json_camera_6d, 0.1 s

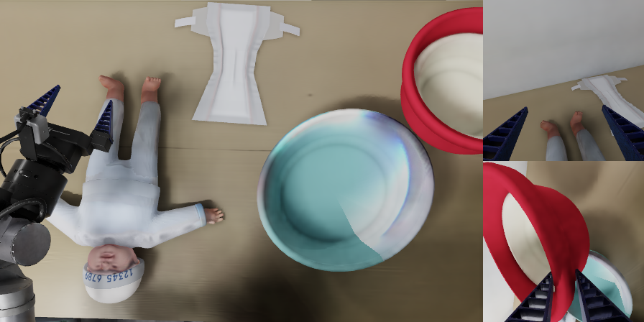R 479 -42 667, -22 -33 92, 35 85 39, 31. L -298 -120 739, 27 -89 37, 96 28 -4, 103. Camera 970, -1 -14 -99
{"right": {"position": [0.479, -0.042, 0.667], "rotation": [0.910, -0.407, 0.075, 0.350, 0.853, 0.387], "gripper": 0.031}, "left": {"position": [-0.298, -0.120, 0.739], "rotation": [0.071, -0.366, -0.928, 0.959, 0.280, -0.038], "gripper": 0.103}}

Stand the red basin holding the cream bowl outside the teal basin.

{"right": {"position": [0.493, -0.060, 0.670], "rotation": [0.959, -0.280, 0.046, 0.241, 0.890, 0.386], "gripper": 0.000}, "left": {"position": [-0.298, -0.120, 0.739], "rotation": [0.071, -0.366, -0.928, 0.959, 0.280, -0.038], "gripper": 0.103}}
